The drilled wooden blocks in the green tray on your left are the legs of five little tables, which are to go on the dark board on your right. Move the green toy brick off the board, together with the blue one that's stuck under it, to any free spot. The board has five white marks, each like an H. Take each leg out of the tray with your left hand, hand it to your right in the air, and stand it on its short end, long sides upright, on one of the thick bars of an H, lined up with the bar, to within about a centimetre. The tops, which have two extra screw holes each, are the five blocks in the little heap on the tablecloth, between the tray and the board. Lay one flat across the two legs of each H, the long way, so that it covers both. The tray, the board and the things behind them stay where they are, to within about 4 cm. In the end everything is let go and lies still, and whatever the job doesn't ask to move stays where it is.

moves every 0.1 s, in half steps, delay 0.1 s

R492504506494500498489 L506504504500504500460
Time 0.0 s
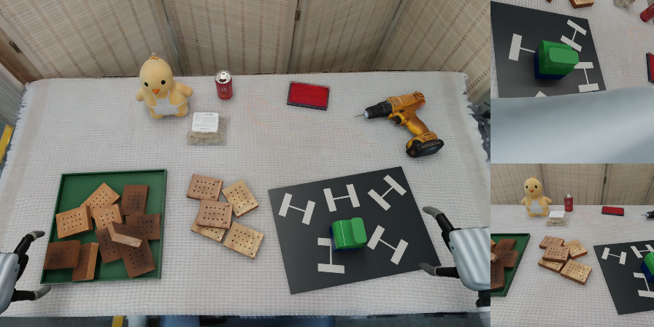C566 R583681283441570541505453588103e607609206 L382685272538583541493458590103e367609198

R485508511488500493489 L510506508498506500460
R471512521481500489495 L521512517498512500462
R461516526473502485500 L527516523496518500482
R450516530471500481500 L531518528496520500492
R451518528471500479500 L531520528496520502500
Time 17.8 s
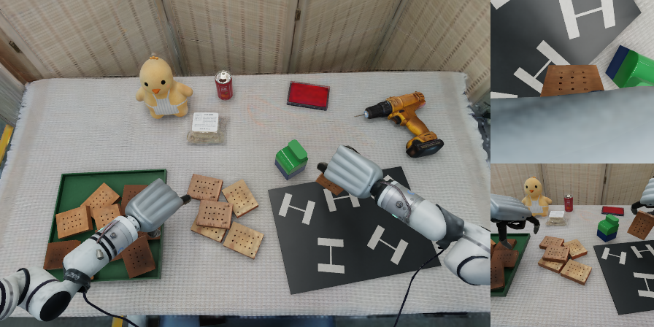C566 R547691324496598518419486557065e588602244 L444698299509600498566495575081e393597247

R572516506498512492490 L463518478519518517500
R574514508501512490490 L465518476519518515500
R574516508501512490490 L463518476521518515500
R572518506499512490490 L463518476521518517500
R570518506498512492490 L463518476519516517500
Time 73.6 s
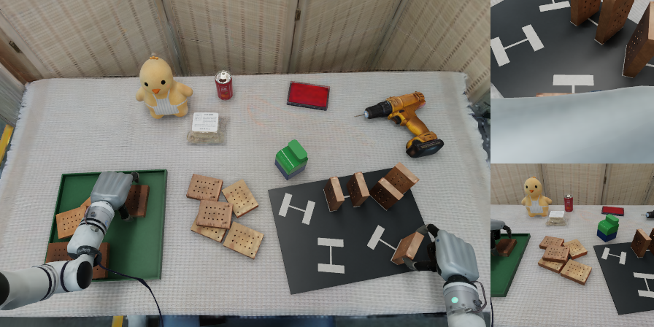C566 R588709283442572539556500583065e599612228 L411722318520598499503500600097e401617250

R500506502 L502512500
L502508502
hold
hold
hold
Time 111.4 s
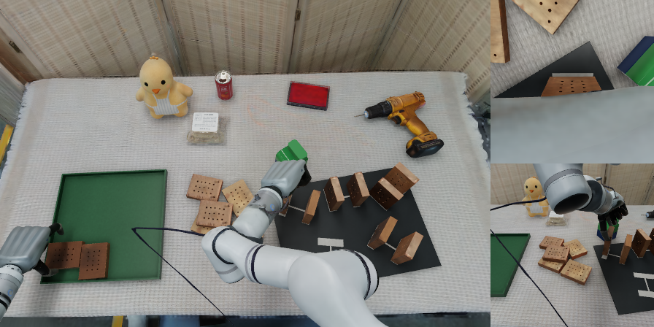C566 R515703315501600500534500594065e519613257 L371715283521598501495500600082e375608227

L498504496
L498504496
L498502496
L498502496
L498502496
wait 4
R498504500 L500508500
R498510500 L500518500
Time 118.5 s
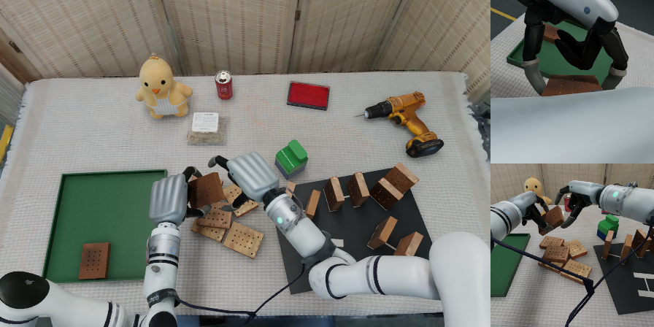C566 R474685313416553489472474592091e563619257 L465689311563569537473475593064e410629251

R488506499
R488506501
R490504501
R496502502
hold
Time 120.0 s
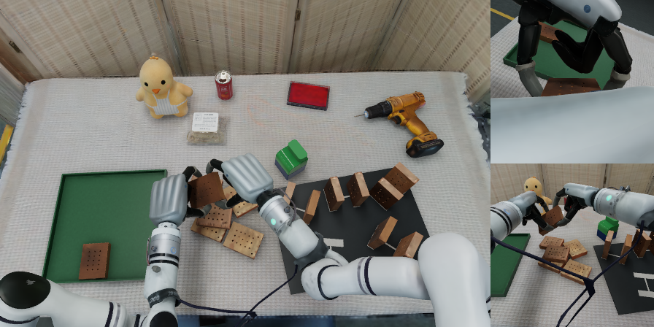C566 R471686313416553489472474592065e561621257 L464689312563569537473475593064e410629251

R500500500500500500460
R500500500500500500460
hold
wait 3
L500498500500500498528
L500498500500500498528
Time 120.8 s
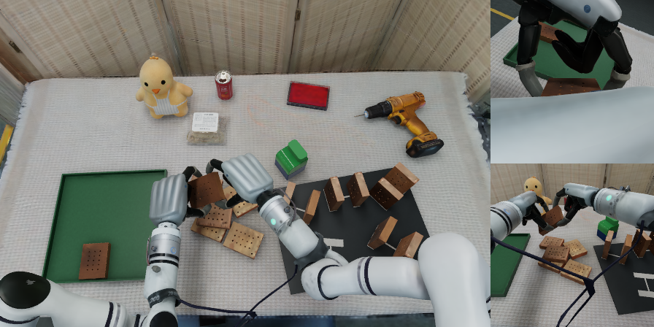C566 R471686313416553489472474592065e561621257 L464689312563569537472475593064e410629251

R502500500 L492484494500500500523
R506500498500498498490 L483474487500500500506
R522504493506490492490 L467470484496496498500
R539508488511486489490 L459476480488494495500
R553514487513482483490 L451494479478488491500
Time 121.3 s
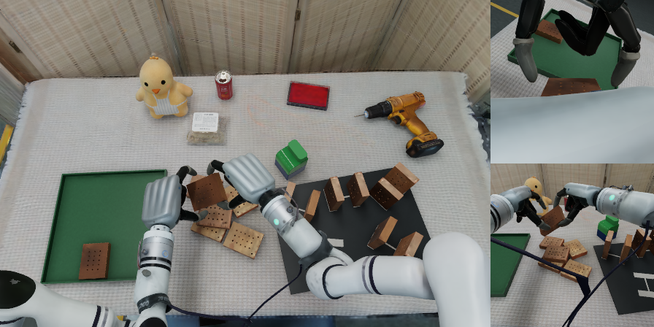C566 R473686312418555487467472590065e563620257 L461684308564568535472478593081e406625250

R557512483513480481490 L449512479471486486500
R561512483515478481490 L445522477467484486500
R561514483515480481490 L443524477465484488500
R563516483517480479490 L443526475464482490500
R561512483515480481490 L441526475464480492500
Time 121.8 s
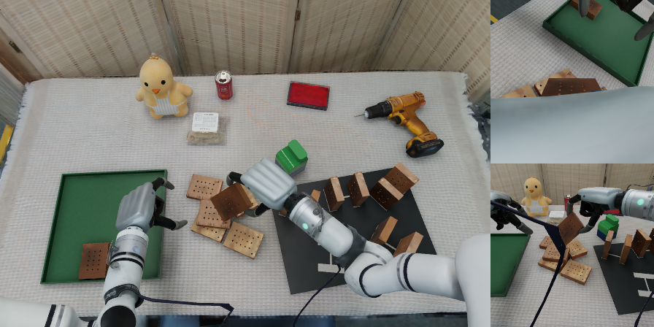C566 R487689308430569481448468579065e571614255 L448688303567570525460506591081e395615247

R561512483515478481490 L441526473466480496500
R561512483515478479490 L441526473468480500500
R563512483517478479490 L439526475470478504500
R561512485515480481490 L439526475472476507500
R561512483515480481490 L441526475474476509500
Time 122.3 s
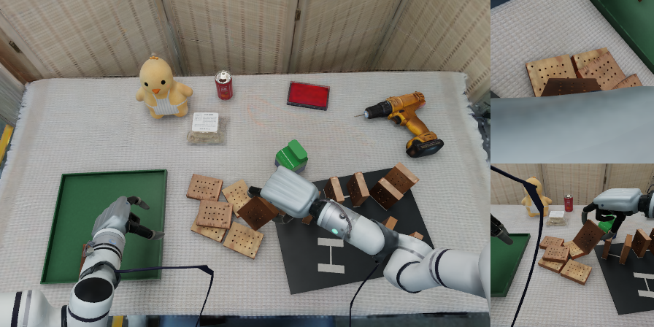C566 R501692303447582479429470563065e576609253 L433695296563576515444531577081e390606245

R561512481515480481490 L441528475475474511500
R561512481515480481490 L441526475479472513500
R561512483515478481490 L441528473481472517500
R559510483515478481490 L443530471481472519500
R561512481515480481490 L441530471483470521500
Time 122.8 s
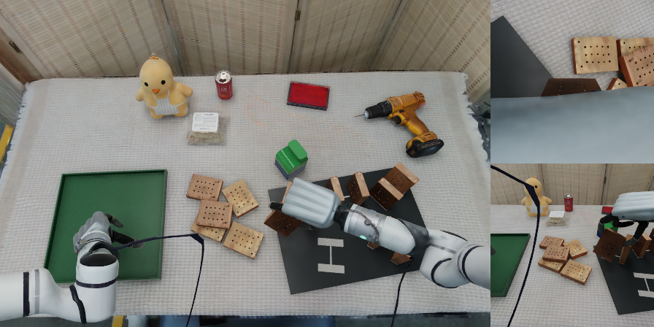C566 R515695299465592483414475545065e578606252 L418702289550586513425536555081e394605247

R561512479513480483490 L443528471487468521500
R561512481513480483490 L445528471491468524500
R559510481515478481490 L449526473493468524500
R559512481515478481490 L451526473495468524500
R559512481513480483490 L455524476497468522500
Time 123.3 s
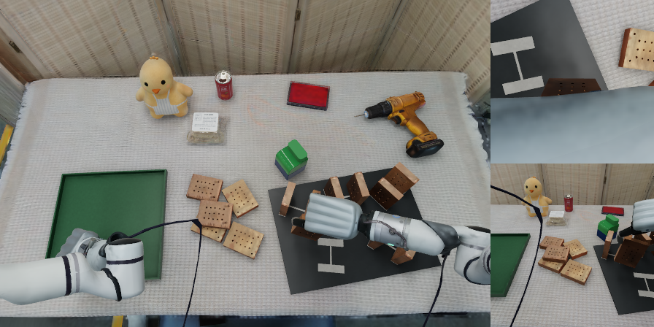C566 R529698294483598491404485525065e581604250 L404709283528595516407523528082e402613252

R553510483511484485490 L461520478499472520500
R539506486509488488490 L473514485499480514500
R529508489506492490490 L477512485499482512500
R524512491504492492490 L479510487501482512500
R522512493502494492490 L481510489501486510500
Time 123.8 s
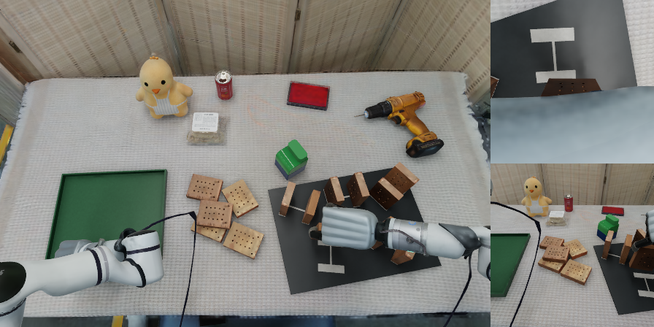C566 R539700291494600498401495512065e582603249 L396713279511597520401510508082e409621253

R518510493502494494490 L484508491502488508500
R514510493502496496490 L486506493502490508500
R510506495 L494504494500494504500
R506508494 L494504496500494504500
R504512496500498498490 L490504495500492504500
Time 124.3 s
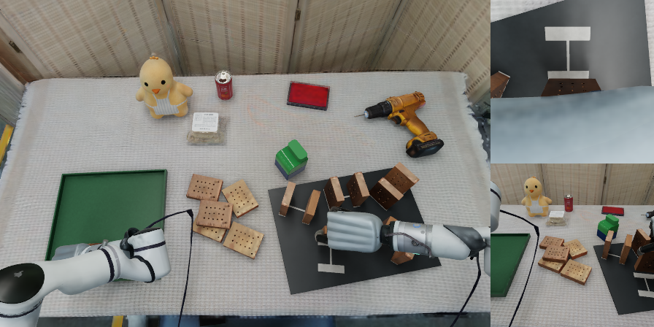C566 R542702291498600500400498509065e583604249 L393715277503598521400503499082e412625253

R506516496 L490504494500492504500
R506512494 L492504494502494504500
R504506494 L496502496
R502504496
hold
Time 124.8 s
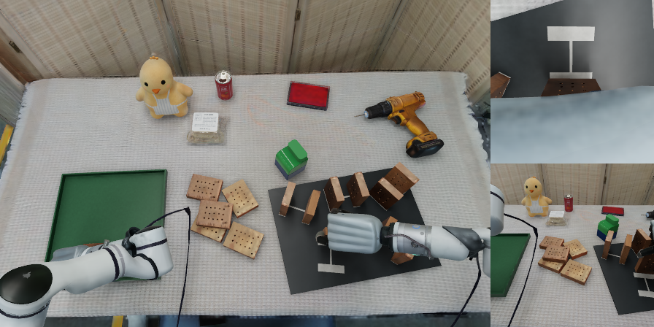C566 R543704290499600501400499508065e583606249 L392716276500598522400501495082e413627253

hold
hold
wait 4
R500504500 L498510498
R500510498 L498518500
R498514498 L502526500
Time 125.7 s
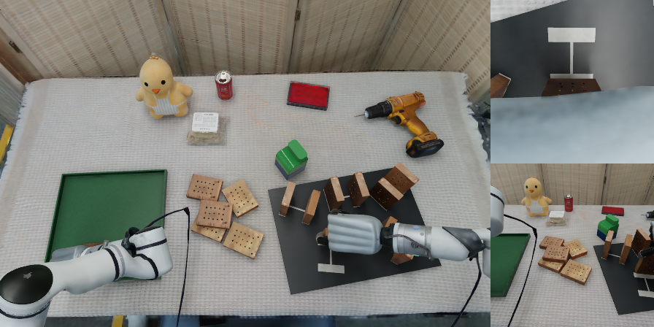C566 R543705290499600500400499508065e583607249 L391716276499598522400500495082e414628252

R498514500 L504526500
R500510502 L502524498
R500508502 L502518498
R500506502 L502516500
R500506502 L502516500
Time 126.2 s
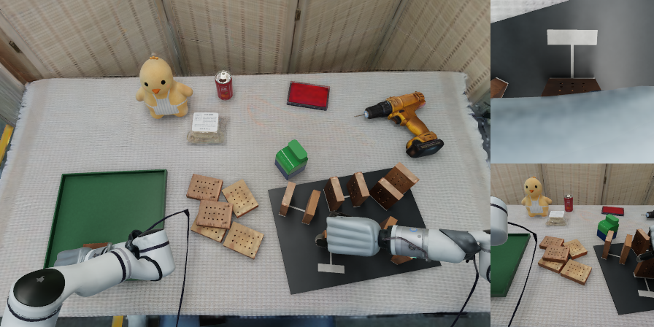C566 R543708290499600500400499508065e583609249 L391721276499598522400500495082e416631251

R500506504 L502516500
R498506502 L502516498
R498504502 L502510500
L502506500
hold
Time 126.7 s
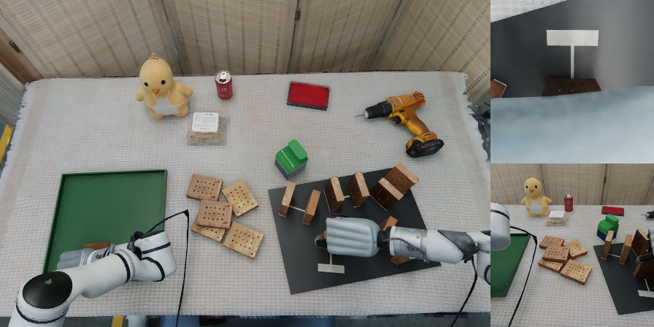C566 R543709289499600500400499508065e583611249 L391724276499598522400500495082e417633251

L504502498
hold
hold
hold
hold
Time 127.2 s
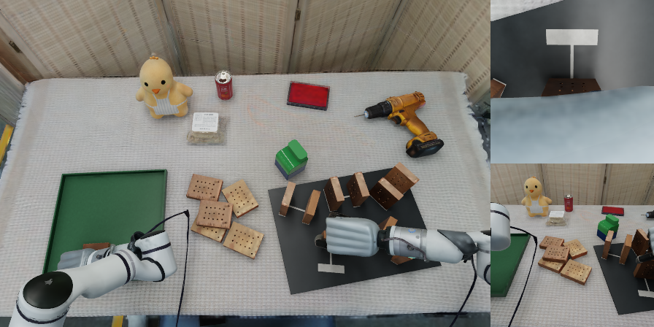C566 R543709290499600500400499508065e583611249 L391724276499598522400501495082e417634251

hold
R500500500500500500536 L500500500498500500460
R500500500500500500536 L500500500498500500460
R500500500500500500528 L502500502500500500460
R500500500500498498506 L502500502500500500460
L500500502500500500460
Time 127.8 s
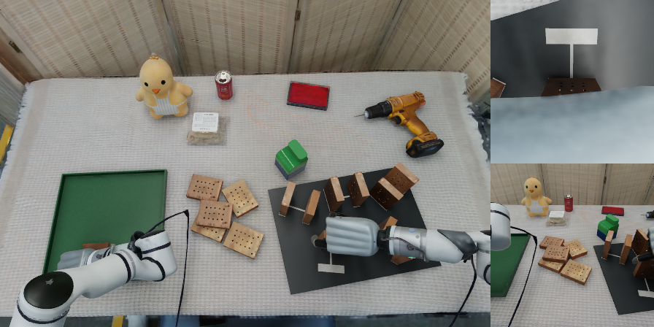C566 R543709290499600500400499508090e583611249 L391724276499598521400500495064e417634251

L500500500500500500460
hold
R502488498 L500488500
R502478498 L500476500
R494460504498502502500 L502458504502502500490
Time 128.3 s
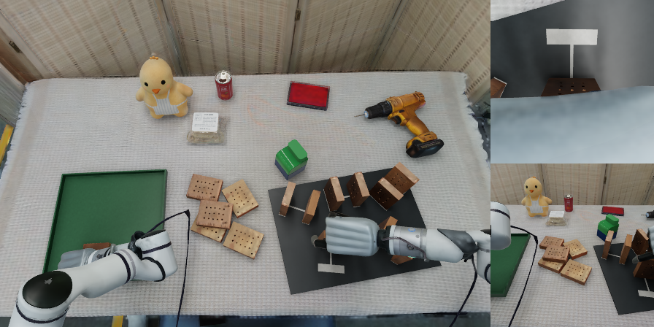C566 R543708290499600500400499507090e582609249 L392723276500598521400501495064e417632251

R488450505496506504500 L510448506504504496490
R471454517490512507500 L527454515510512491490
R457466524484516509500 L541464522517518485490
R442472529483518511500 L553474527517522483490
R438476531481520513500 L555474529519522483490
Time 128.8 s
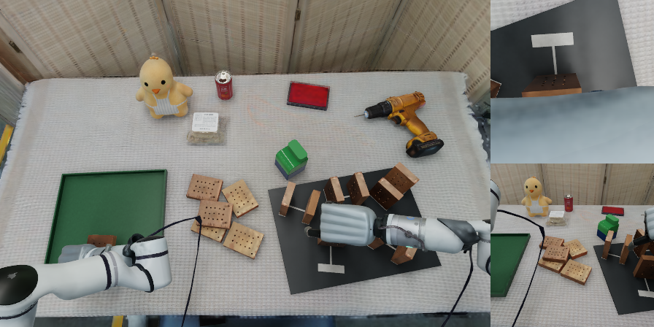C566 R537699292493599491402495517091e580601251 L399714280510595529401509506064e410624252

R436478531479522513500 L557476529521522483490
R436478529479520513500 L557478529521522485490
R435480527479520515500 L559478531521522485490
R436480529479520515500 L559478529521524485490
R435480527479520513500 L557478529521522487490
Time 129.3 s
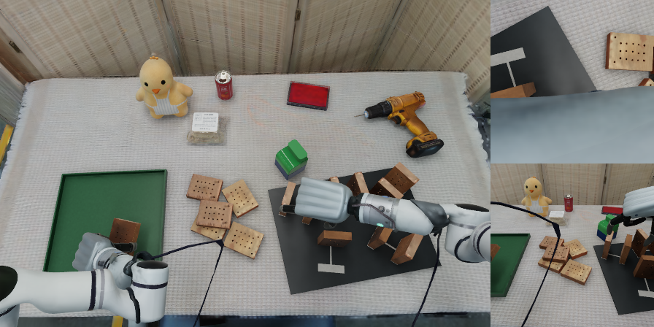C566 R522693299478594474408489537091e574598254 L414708287531585542406520528064e406621252

R435478527479520513500 L557478529521522489490
R435478525477522513500 L559478529523522489490
R437480527479520513500 L563478529523524489490
R437480527479520513500 L563480527520524491490
R437480527479520513500 L563480529520522491490
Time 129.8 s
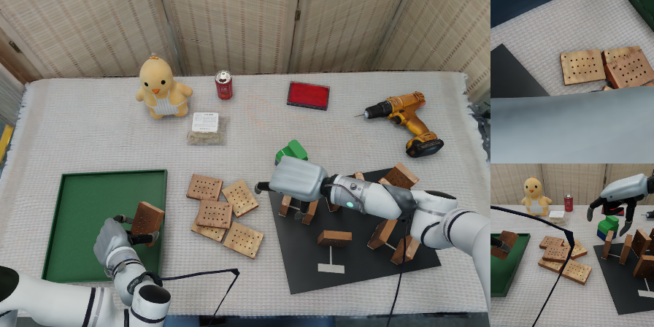C566 R506688306462584462418488556091e568597257 L429702295548572550416522549064e406621252

R437480527479522515500 L563480527520522493490
R435480527479520515500 L563478527520524495490
R437480527477520513500 L563478529520524495490
R434478529479520513500 L561480529522524495490
R437480527479522513500 L561480529522524497490
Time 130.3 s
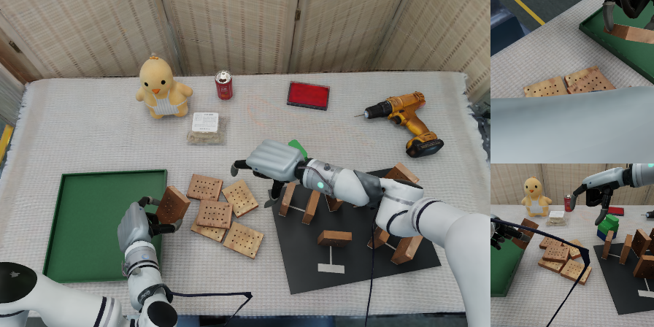C566 R491683313444570456432492573091e560597260 L445696302562560551429515568064e410623253

R437480525477522513500 L561480527520524497490
R439486521481518511500 L561478527518522499490
R447492515486514509500 L551482525516518499490
R462496508488510507500 L537488518512514499490
R470506500494504504500 L522494509508510500490
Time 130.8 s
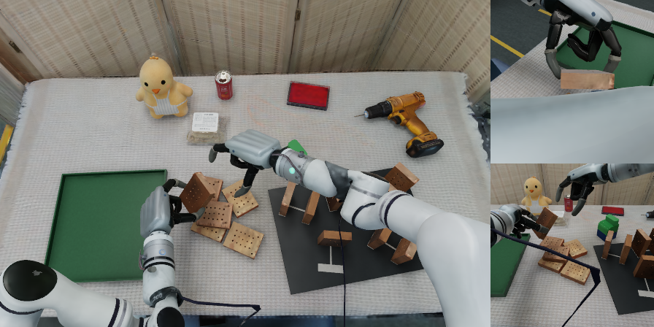C566 R477680318431557455445499583091e553597261 L459692309572551548443504582064e415624254

R472512495 L516494507504506500490
R475516489498502502500 L514496507504504500490
R478510491 L512496507504504500490
R482508491 L508498502
R486508493 L504498502
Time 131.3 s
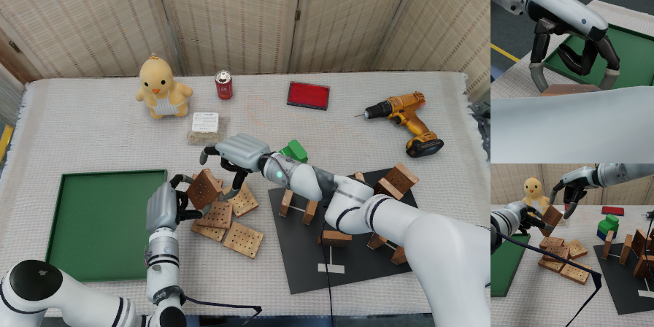C566 R472682317429555456446499584091e551600262 L462691310574549546447501584064e416624254

R488508493
R488508493
R488510491
R490508494
R494504496
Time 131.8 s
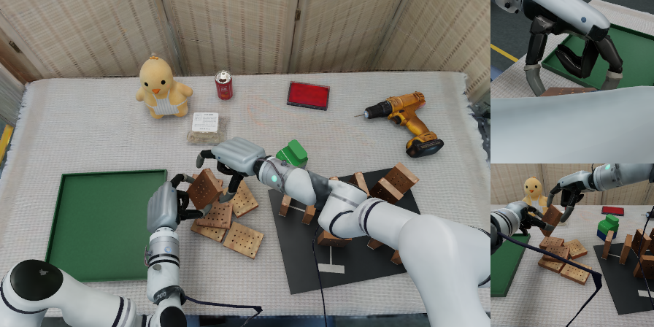C566 R470684316429555456446499584091e550601262 L462691311574549546447501585064e416624254

hold
hold
hold
R498500500500500502460
R500500500500500500460
R500498500500500500460
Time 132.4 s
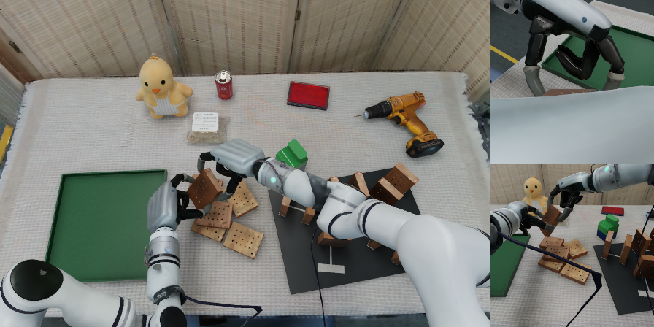C566 R469685315429554456447499585070e550602262 L463690311574549546447501585064e416624254

R500498500500500500460
R498500500500500500460
R498500500500500500460
hold
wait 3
L500498498500502500530
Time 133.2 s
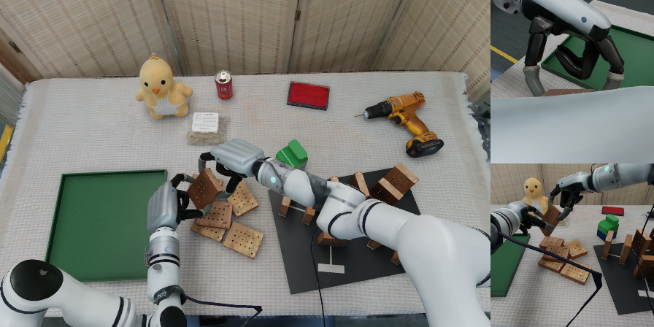C566 R469685315429555456447499585065e550602262 L463690311574549546447501585064e416624254

R500498500 L500498498500502500530
R504500498 L490488492500500500526
R506502496502498500490 L477480487500498500506
R525504489506492496490 L469478488500502502500
R543508480510486493490 L468482490500506506500
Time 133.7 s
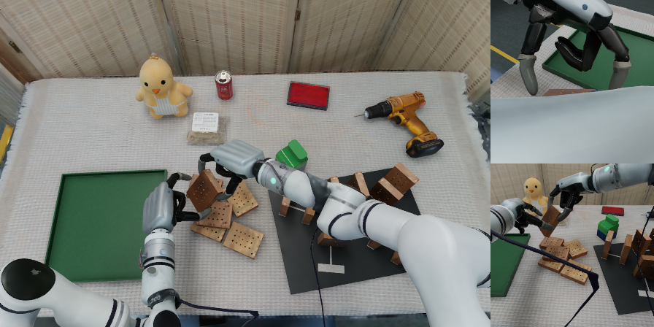C566 R470685314430555455445499584065e551602262 L460687309574549545448501585084e414622254

R559512473514482491490 L480502501497512510500
R564514469516480491490 L491518512497516514500
R566514467514480491490 L495526516497518516500
R566514467514480491490 L495526518497518514500
R568514467516478491490 L497526518497518514500
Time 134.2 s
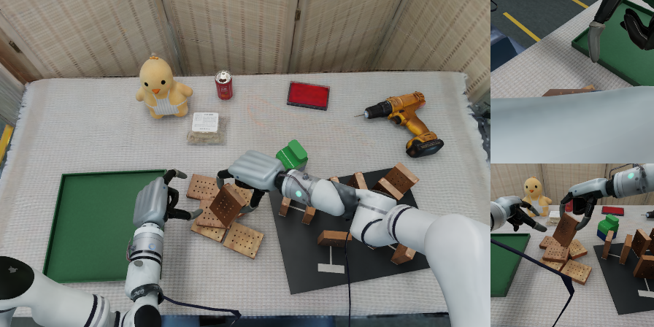C566 R483688307442566452432494573065e558600261 L457690311574557536458497591084e410617255

R566514465516478491490 L497526518497518516500
R566514465515480489490 L497526518497518516500
R566512465514480491490 L497526518497518516500
R566512465514480491490 L497526518497518516500
R566514465514480491490 L497526518497518516500
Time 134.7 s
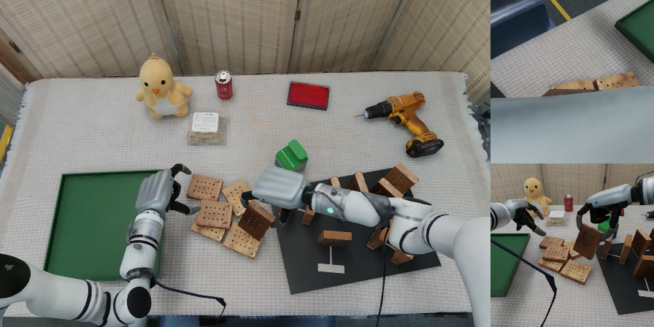C566 R499692298457577452419491558065e565599258 L457696315570568523474494596084e410614255

R566514465514480491490 L495528518497518516500
R568514463516478491490 L497528516497518514500
R568514465517478489490 L497528516497518514500
R566514465515480489490 L497528516497518516500
R566514465514480491490 L499528516497520516500
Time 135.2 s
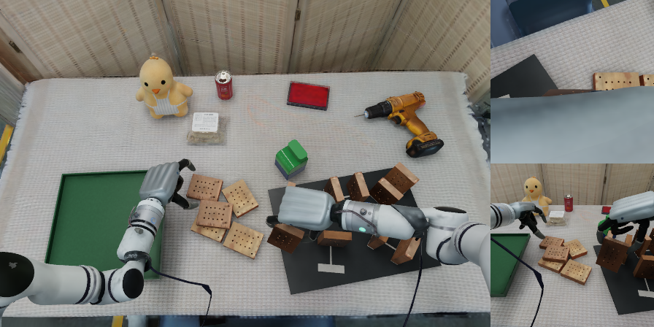C566 R514695289473586457409492540065e572599255 L456703320563577511490494599084e411613256

R566514465514480491490 L499528514495520516500
R568514465514480491490 L497530514495518516500
R566512465514480491490 L499530514497518516500
R564512465512480491490 L499528514497518514500
R554512469510484491490 L499524512497516512500
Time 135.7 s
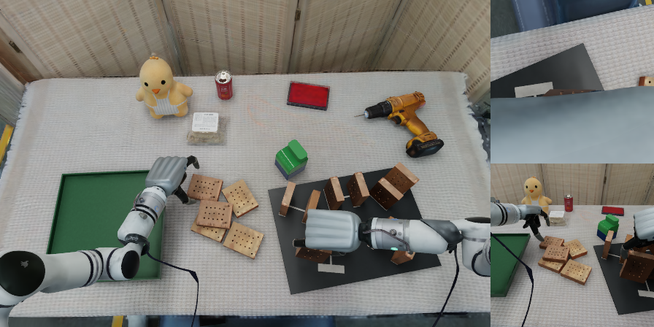C566 R530699281487593466403495522065e578599252 L455710325552585500507496600084e414614256

R543510478508488492490 L498520508497512510500
R535510482506490494490 L500518506498510508500
R529510485506492496490 L500516506498508508500
R525512485504494496490 L500514504498506508500
R521510487502494498490 L502512502498506506500
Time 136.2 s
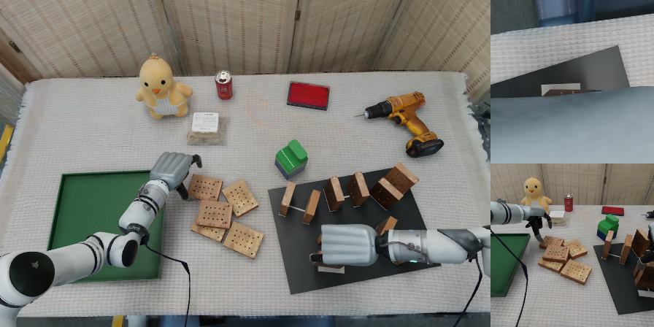C566 R538701276495596472401499512065e581600250 L455714327545589494517498599084e415616256

R517508489502496498490 L500510502498506504500
R510506491 L498506500
R508510492500498498490 L498508500498502502500
R510512497 L498508500498504504500
R508514494 L498508502498504504500
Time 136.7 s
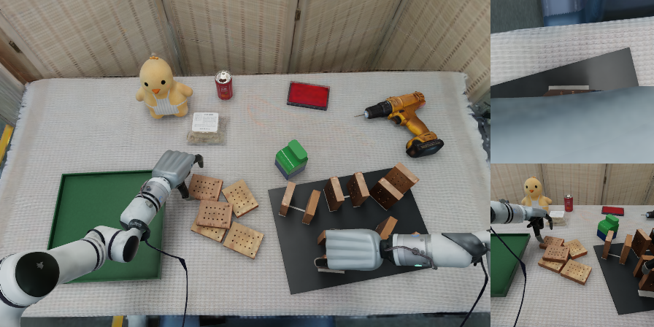C566 R541703275497597474400500509065e582601250 L455715328541591492521499598084e416617257

R506512492500498500490 L500508502
R504508494 L500506498
R504504496 L500504496
hold
R502500496
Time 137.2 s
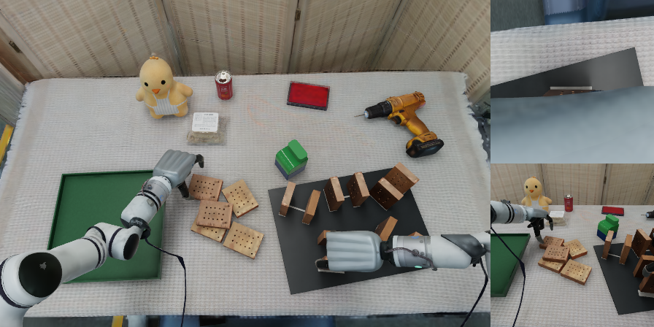C566 R542705275498597474400500509065e582603250 L455716329540591491523500597084e417617256

R502500496
R502500496
hold
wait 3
R500506500 L500508500
R502510500 L500516500
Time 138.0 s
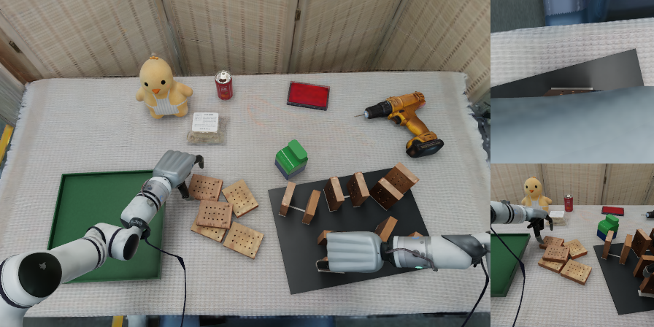C566 R542705274498597474400500508065e582603250 L455717329540591491522500597084e417618256

R500514498 L500524498
R498512498 L502526500
R498512500 L502522500
R500510502 L502518500
R498508502 L500514500
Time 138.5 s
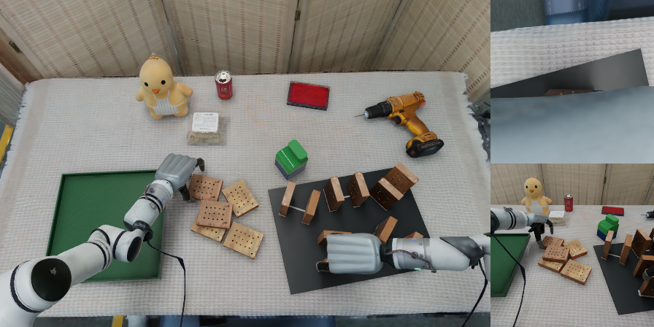C566 R543708274498597474400500508065e582605249 L455722329540591490522500597084e418623255

R496504502 L500508500
R496504502 L502508500
R498506502 L502510500
R498506502 L502514498
R496504502 L500510500
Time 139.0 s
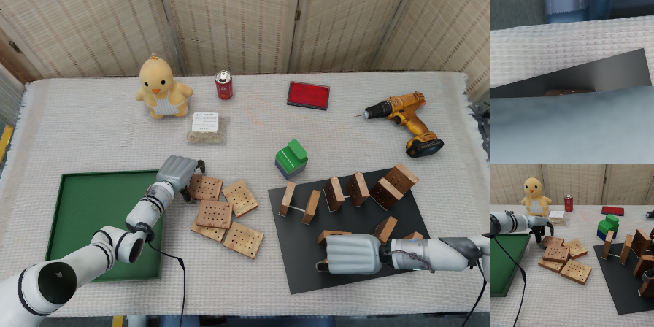C566 R543709274498597474400500508065e582607249 L455725329540591490522500597084e418626254

R496500502 L500504502
R496500502
R496500502
R496500502
hold
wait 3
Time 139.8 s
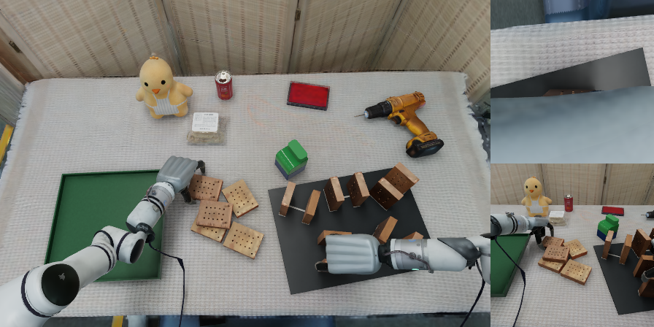C566 R542710274498597474400500508065e582607249 L455725329540591490522500597084e419627254

R500500502500498500528 L500500500500502502460
R500500502500498500528 L500500500500502502460
R500500500502500500523 L500500500500500500460
R500500498500500500505 L500500500500500500460
L500500500500500500460
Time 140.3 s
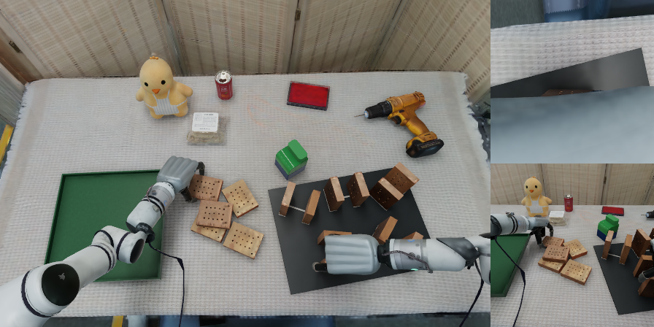C566 R542710274498597474400500508082e582608250 L455726329540591490523501597066e419627254

R504500502 L500500500500500500460
hold
R502490500 L500488500
R500478500 L500476500
R504460502500502500500 L502452504504500500490
